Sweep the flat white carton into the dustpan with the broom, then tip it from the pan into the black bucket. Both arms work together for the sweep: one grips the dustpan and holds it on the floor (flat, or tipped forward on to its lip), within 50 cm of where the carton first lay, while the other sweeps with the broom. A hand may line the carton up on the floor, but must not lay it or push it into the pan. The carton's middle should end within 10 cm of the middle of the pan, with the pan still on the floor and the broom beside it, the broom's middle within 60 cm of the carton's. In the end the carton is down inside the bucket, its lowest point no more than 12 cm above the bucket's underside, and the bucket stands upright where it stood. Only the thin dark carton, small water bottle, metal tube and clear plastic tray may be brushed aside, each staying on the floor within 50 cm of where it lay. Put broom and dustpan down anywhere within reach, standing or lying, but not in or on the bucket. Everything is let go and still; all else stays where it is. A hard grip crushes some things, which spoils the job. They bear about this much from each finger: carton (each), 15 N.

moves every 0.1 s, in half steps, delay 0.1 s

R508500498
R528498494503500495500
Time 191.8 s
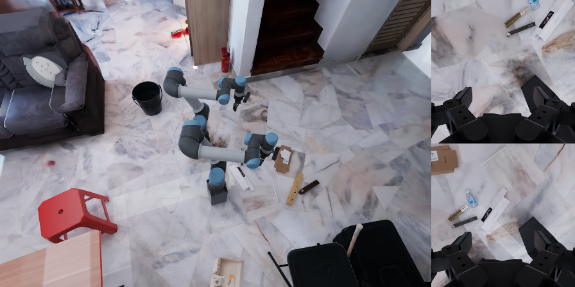C560 R576841421496600499459498409085 L539839540500600501457501410085

R559496486505498489500
R600492474507496481500
R641488458509494475500
R682486439510492466500
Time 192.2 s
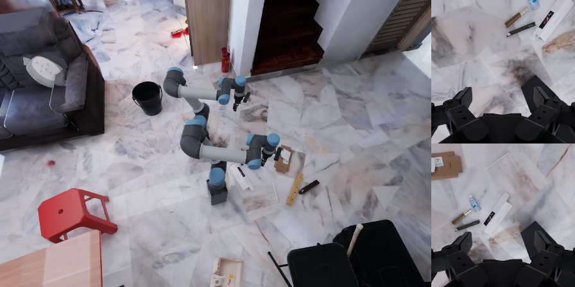C560 R583840420500600501459501409085 L539839540500600501457501410085

R716482415510490459500
R743480388508488450500
R694484406506490461500
R707484381502488456500
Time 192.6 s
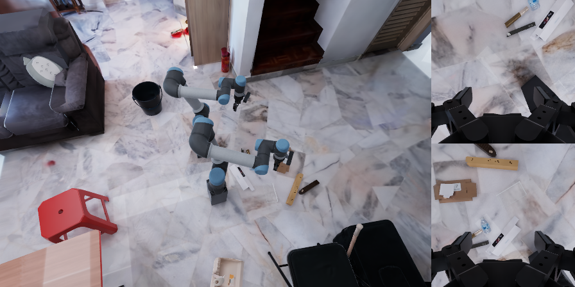C560 R607838411516599505464511408085 L539839540500600501457501410085

R717482352498486451500
R673486376497488460500
R692486343494486453500
R698486311489484447500
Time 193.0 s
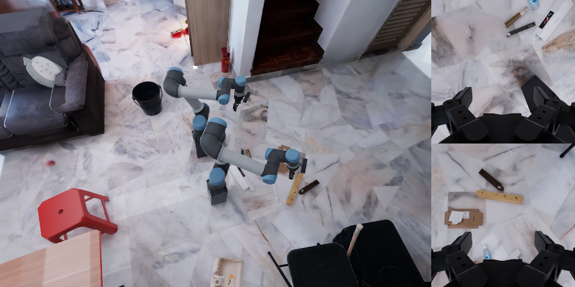C560 R631836396534594507471517406085 L539839540500600501457501410085

R657490341489488457500
R665490306481486452500
R663490276474484448500
R625494317479486458500
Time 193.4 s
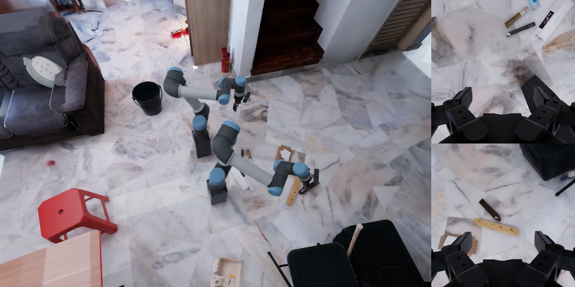C560 R652834376551586505480518404085 L539839540500600501457501410085

R624496285473484454500
R614500264465484451500
R584502309470488462500
R576504285464488460500
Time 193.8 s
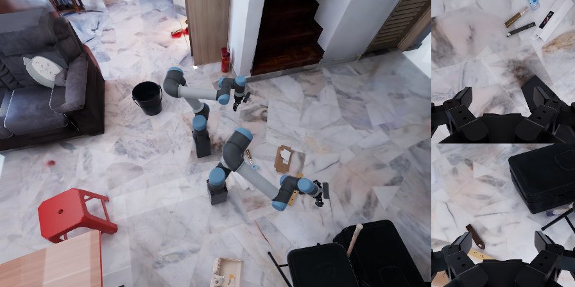C560 R668833351567574500489510401085 L539839540500600501457501410085

R561510275459488460500
R549514258453488458500
R533518253448488459500
R517524263447488464500
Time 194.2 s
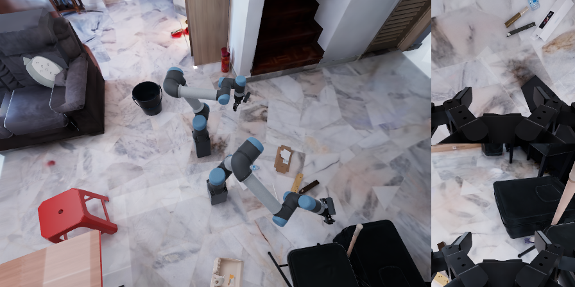C560 R677834324579561493495495400085 L539839540500600501457501410085

R501526287450490468500
R490526320455492474500
R485524357464494479500
R485520398474496485500
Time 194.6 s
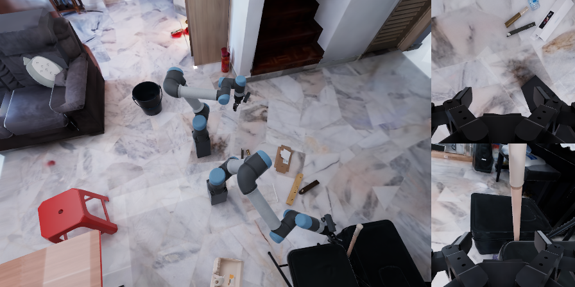C560 R678836298587547485497475403085 L539839540500600501457501410085

R490516434482498491500
R493512462489500495500
R496508481
R498506489
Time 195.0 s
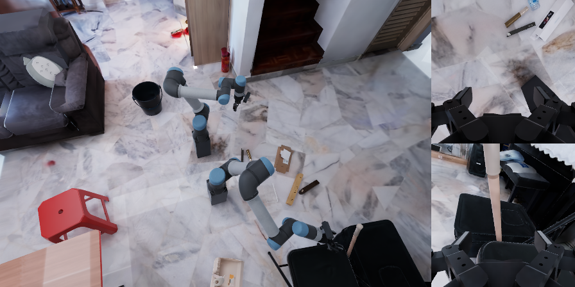C560 R677838289590541482496466406085 L539839540500600501457501410085

R499504494
R498504496
R499504497
R498504499
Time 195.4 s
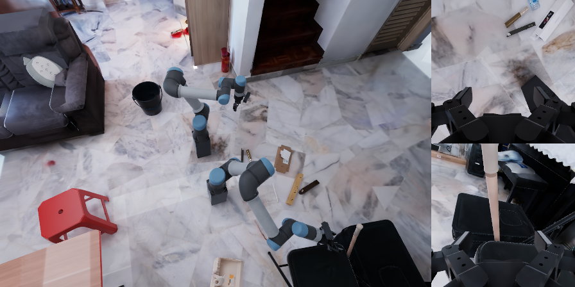C560 R676838288590540481496465406085 L539839540500600501457501410085

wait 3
R504504500 L502502497
R509506501 L504504493498502499500
R518510502501500498500 L508506484496506500500
R526512505 L513510475492508497500
R534512506502502497500 L516512468489512498500
R539514506 L519516463489514498500
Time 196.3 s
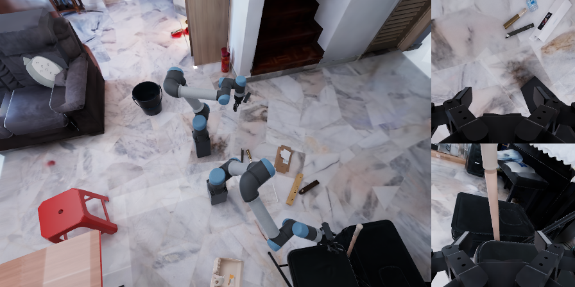C560 R678840287590540481496466406085 L540839539501600499456500410085

R542514508502502494500 L520516461488514497500
R543516506502502494500 L522518459488514497500
R545516508502502494500 L522518459488514497500
R545516508502502494500 L522518459488514497500
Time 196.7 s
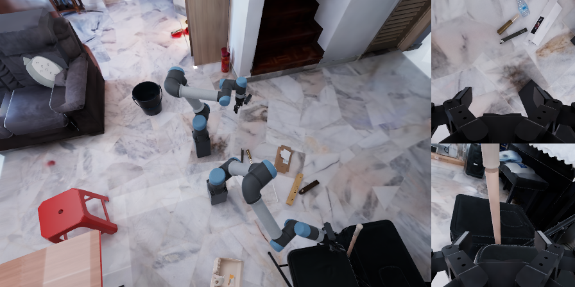C560 R682842288590539481494466406085 L543841535502600495451496413085

R545516508502502494500 L522518459488514497500
R545516508502502494500 L522518459488514497500
R545516508502502494500 L522516459489514498500
R545516508 L522516459489516498500
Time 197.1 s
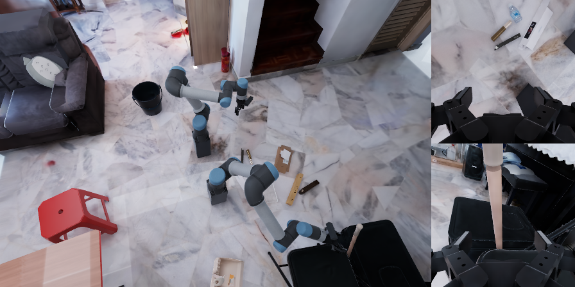C560 R687844288591537480492467406085 L545843530503599489446493416085

R545516508500502496500 L522516459489516498500
R545516508500502496500 L522518459487516499500
R545516508 L520518461487514499500
R545516508500502496500 L520518461487514499500
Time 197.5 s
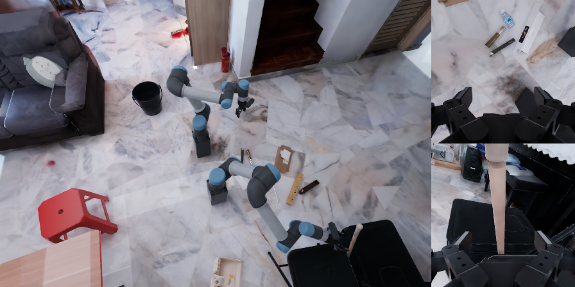C560 R692846289591535479491468406085 L548844525503599485441489420085

R546516503 L520518461488514497500
R545514500 L522518459488514497500
R544514498 L522518459488514497500
R545512496 L520518458488514497500
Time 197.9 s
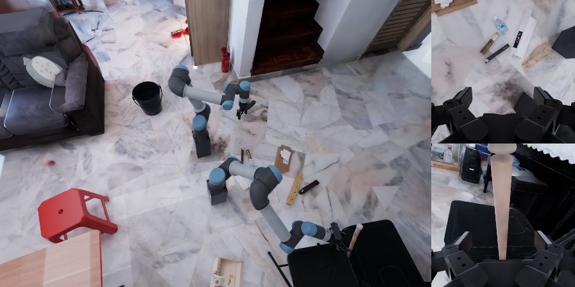C560 R697849289591534478490468406085 L550846521503598479436486424085

R543512497501500498460 L520518458488514497500
R540512497501500498460 L520518458488516497500
R532508499501500498460 L520518458488516497500
R523506501 L522518459488516497500
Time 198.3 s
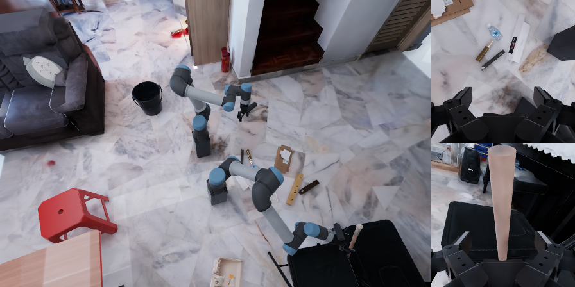C560 R702850288592534478489468406079 L553848516503597474432483429085

R516504501500500500460 L522518459489514498500
R511502502502500501460 L522518459489514498500
R508500503502500501460 L520516458489514498500
R505500503502500501460 L519516460488514497500
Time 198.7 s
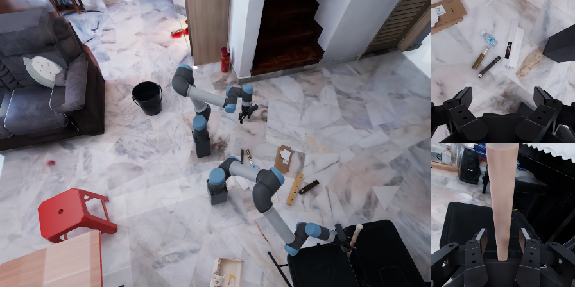C560 R703851287592533478489468406041 L556850511503595470428481434085

R505498503500500500464 L519516460487514499500
R505500503500498500477 L519518460487514499500
R503500502500498500482 L519518460487514499500
R503500502500498500482 L520518458488516497500
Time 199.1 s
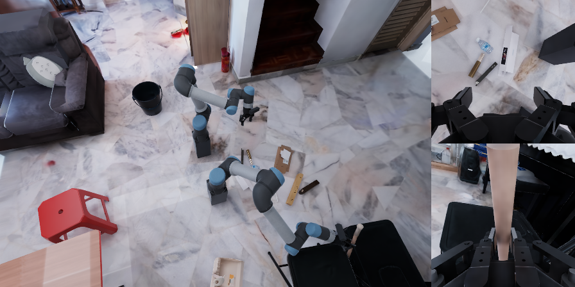C560 R704851287592534478489468406019 L558851507502594465424479439085

R502500501500500500482 L520518458488516497500
L522518459488516497500
R501494503 L522518459488514497500
R500488504502498501490 L520518461488514497500
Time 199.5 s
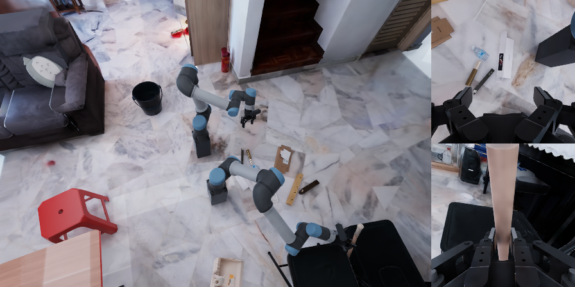C560 R704851288592534478490468406019 L561853502501592460420477445085

R500478507504498500490 L519516460488514497500
R501468510506496502490 L519516460488514497500
R501458513506496502490 L519516460489514498500
R501452513509496501490 L520518458489514498500
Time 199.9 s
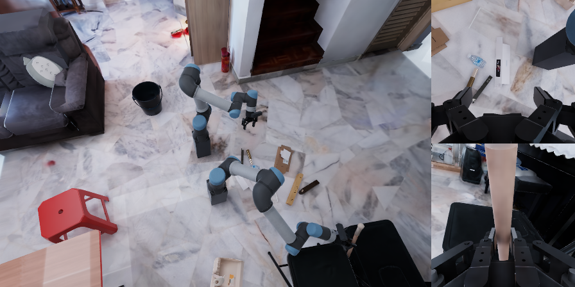C560 R705850288592535480491470405019 L563855498500590455417475451085

R501446513509496501490 L520518458489514498500
R501442513507496500490 L522516459488514497500
R501440513507496500490 L522514459488516497500
R501438513507496500490 L522514459488516497500
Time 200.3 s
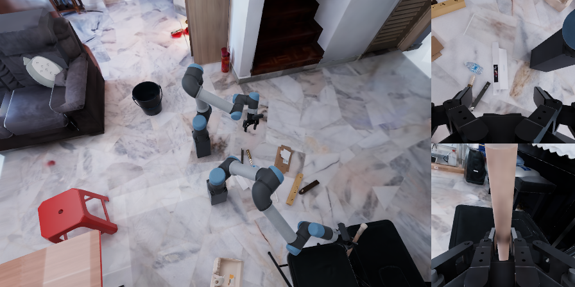C560 R705846290591537483493474404018 L565857493498587452414474456085

R500438514507496500490 L522512459488516497500
R500438514507496500490 L523512457488514497500
R500438514507496500490 L523512457488514497500
R500438514507496500490 L523514457486514496500
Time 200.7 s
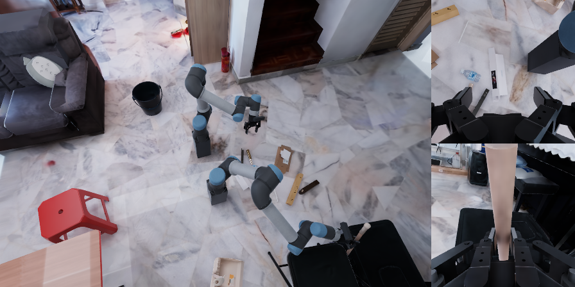C560 R705841292591538486495477403018 L568859488496585448411473463085

R500438514507496500490 L523514457486514496500
R500438514507496500490 L523514457486514496500
R502438516507494500490 L522512459488514497500
R501440517509494501490 L522512459488514497500
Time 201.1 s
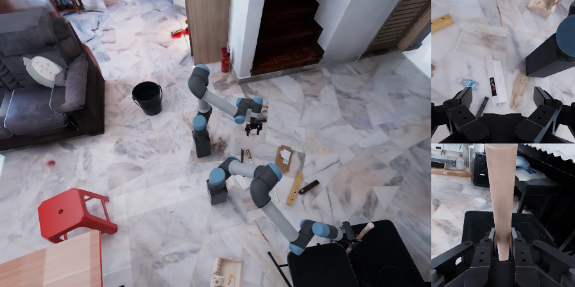C560 R706836293591539489497481402018 L570861484494582443409472470085

R500442522513492501490 L523512460488514497500
R497446527519488503490 L524512459488516497500
R495450530526486505490 L524514459488516497500
R493454533532482506490 L523514457488516497500
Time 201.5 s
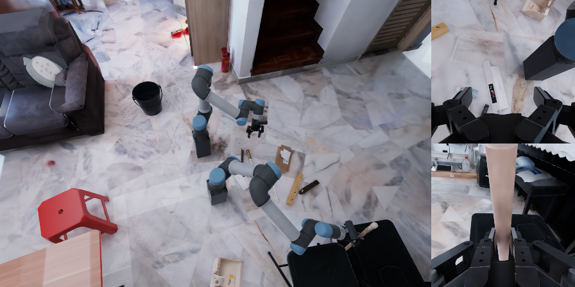C560 R706831296591541495500486401018 L573862479491579440407472476085

R493462526526486505490 L516510468491512496500
R493464526526486505490 L516510468491510496500
R491464525526486505490 L515508469491510496500
R490466522521488504490 L515508474492508497500
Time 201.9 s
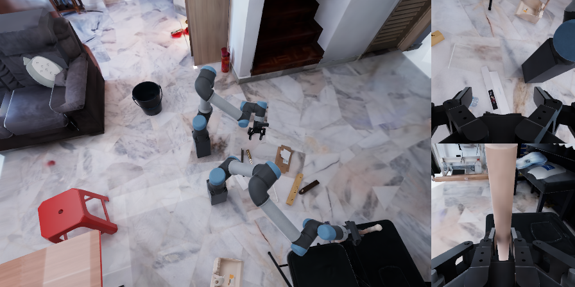C560 R706828300590544506507499400018 L575864475489577437406472482085

R490466522523488505490 L515508474492508497500
R491468521521488504490 L515508474492508497500
R491468521521490504490 L513506475492508497500
R492470516517492504490 L511506479494508498500
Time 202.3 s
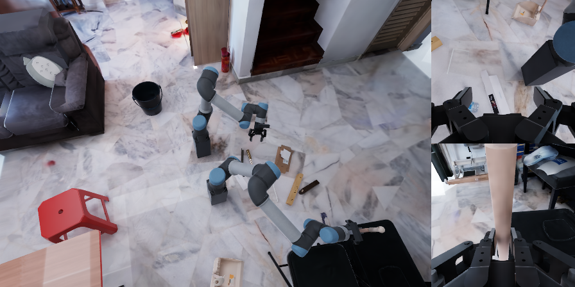C560 R706826303588545515513509401018 L576865472488575435405473486085

R493470515513492501490 L511504479494508498500
R494470510511494502490 L510504480494508498500
R495470508509494501490 L510504480494506498500
R494470506507496500490 L509504482496506500500
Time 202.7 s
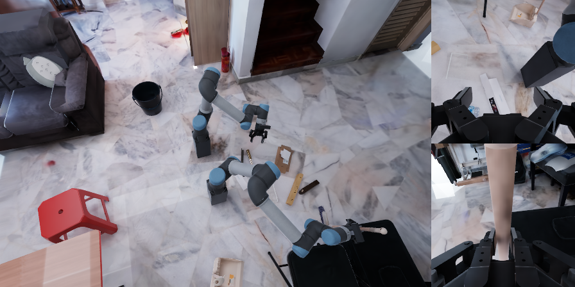C560 R705825305587545522516516403018 L578866470486573434404473490085

R494470506507496500490 L509504482496506500500
R493474503 L507504485
R494474501 L506504487
R494474498 L505504489497504498500
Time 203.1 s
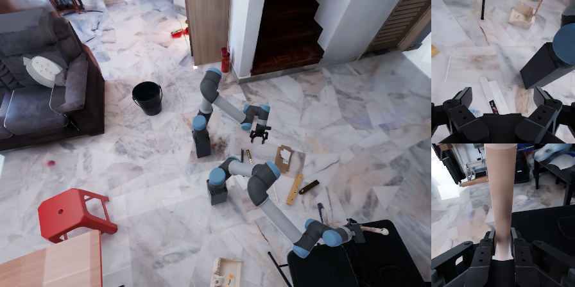C560 R705823306586545525518520404018 L579866468485572433404473492085

R494474498 L505502489
R495474497 L505502489
R495474497 L505502489497504498500
R495474497 L505502489
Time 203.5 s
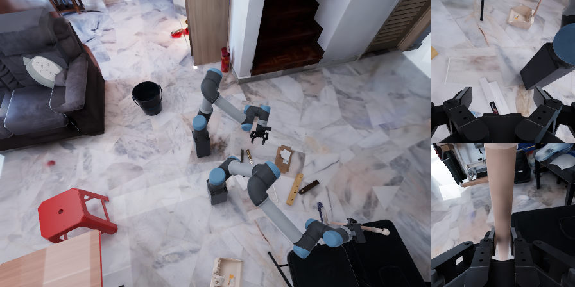C560 R705822306586545526518520404018 L579867468485572432404473494085

R495474497 L505502489
R495474497 L505502489
R495474497 L506502490497504501500
R495476497 L505500492
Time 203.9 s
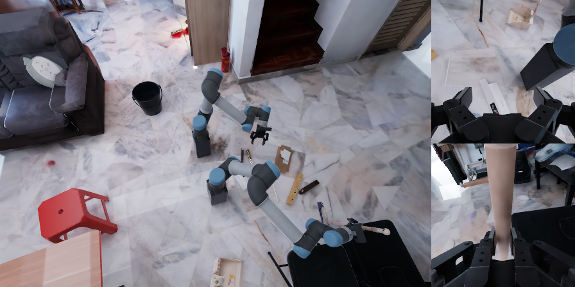C560 R705821306586545526518520404018 L580867467484571432404474495085

R495476497 L504500493
R494476498 L503500492
R494476498 L503500492
R494476498 L503502492498502499500
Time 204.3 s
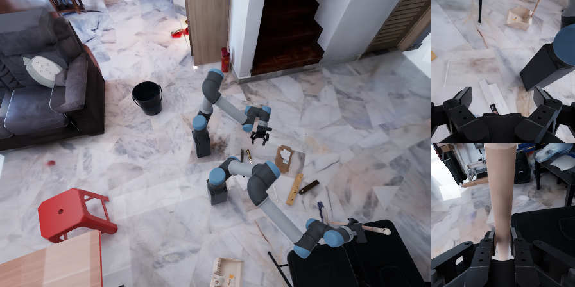C560 R705820306586545526518520404018 L580867466483571431404473496085

R495476497 L502502494
R495478497 L503500495
R495480497
R495482497
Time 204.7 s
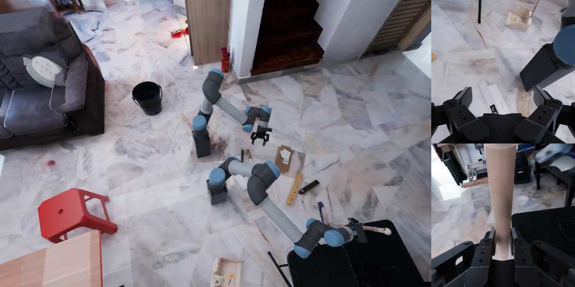C560 R705819306586545526518520404018 L580867465483570431404474497085

R495482497
R495484497
R497484498
R497488498
R498492499
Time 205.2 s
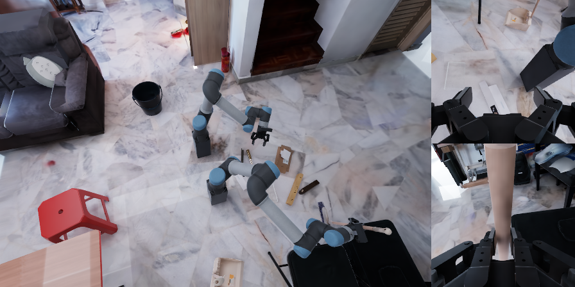C560 R705818306586545525518520404018 L581867465483570431404474497085

hold
hold
hold
R502504501
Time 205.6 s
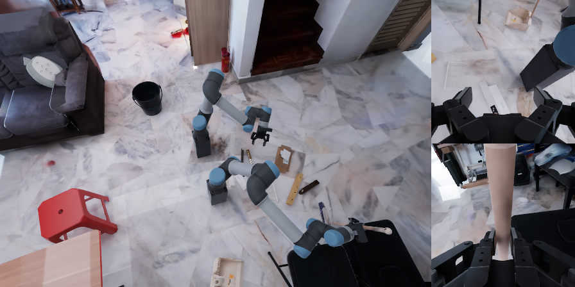C560 R705816306586544525518519404018 L581867465483570431404474497085

R502504501
R502504501
R502504501
R502504501
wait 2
R499500509
R490486534501494503490
R475466572500490507490
R454442623499482509490
R428420675499474513490
R397404726497466515490
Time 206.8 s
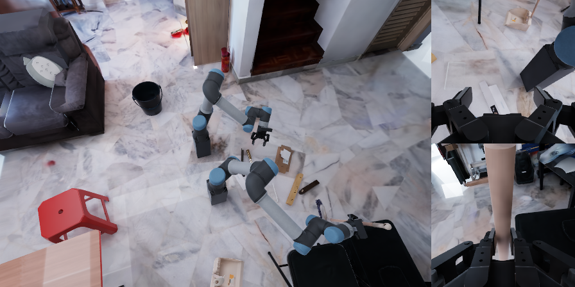C560 R702813313584546528521520404018 L581867465483570431404474497085

R411422690499472513490
R385420723499468513490
R354422753500462514490
R376440708500470512490
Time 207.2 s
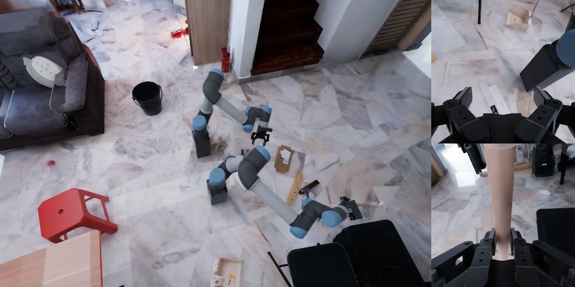C560 R691803337577551538532521407018 L581867465483570431404474497085

R340442745500462514490
R378460683501472510490
R339462720501466510490
R373474668502474508490
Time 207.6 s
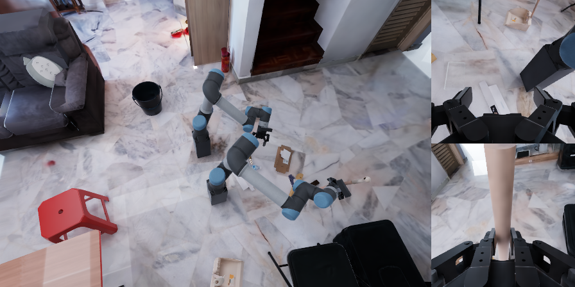C560 R675796364568555548543522413018 L580867465483570431404474497085

R329478711501466510490
R365486663502474508490
R321494701503468509490
R360498655503474507490
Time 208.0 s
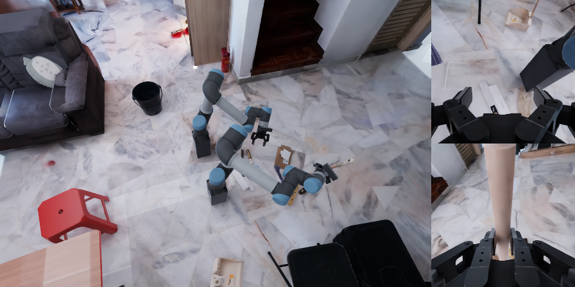C560 R658793386560557556553524419018 L580867465483570431404474497085

R321506687505468508490
R290516705505464508490
R325516668505470508490
R305526677505468508490
